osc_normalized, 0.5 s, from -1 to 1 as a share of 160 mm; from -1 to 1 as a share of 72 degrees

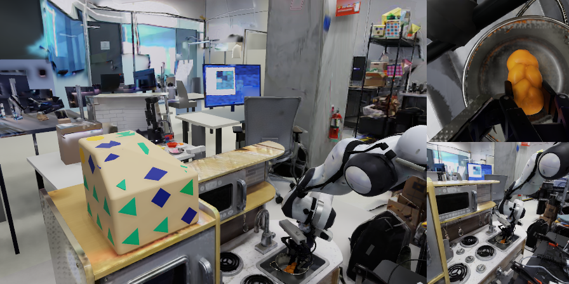R 628 -182 -30, 11 29 -95, 94 -35 0, 37. Camera 63 674 777, 75 -60 -28, -62 -78 0

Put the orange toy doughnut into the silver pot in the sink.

[0.000, 0.000, 0.005, 0.001, -0.002, 0.006, -0.15]
